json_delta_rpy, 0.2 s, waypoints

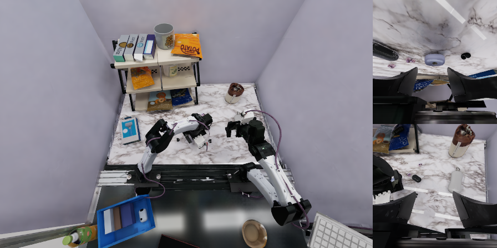R 252 -248 201, 88 18 -44, 21 -98 1, 104. L 301 20 51, 18 12 -98, -54 84 0, 81. Camera -166 47 964, 49 0 -87, -1 -100 0

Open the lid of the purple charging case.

{"right": {"position": {"x": -0.1, "y": 0.0, "z": -0.1}}, "left": {"position": {"x": -2.1, "y": 2.4, "z": -21.2}, "rotation": {"roll": 0.3, "pitch": 0.3, "yaw": -0.7}, "grip": 0.79}}
